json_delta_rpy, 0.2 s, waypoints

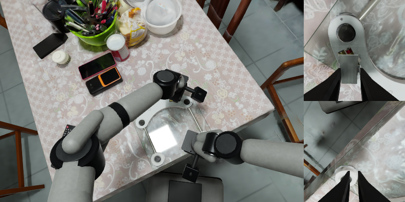R 311 -1 72, 0 -1 -100, 27 96 -1, 11. L 502 90 56, -5 -2 -100, -95 32 4, 26. Camera 240 70 809, 29 14 -95, 11 -99 -11

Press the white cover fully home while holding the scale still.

{"right": {"position": {"x": -0.8, "y": 15.7, "z": -6.0}, "rotation": {"roll": 0.5, "pitch": 0.2, "yaw": 2.5}, "grip": 0.13}, "left": {"position": {"x": -1.9, "y": -0.8, "z": -1.6}, "rotation": {"roll": 0.8, "pitch": -0.1, "yaw": 7.5}, "grip": 0.24}}
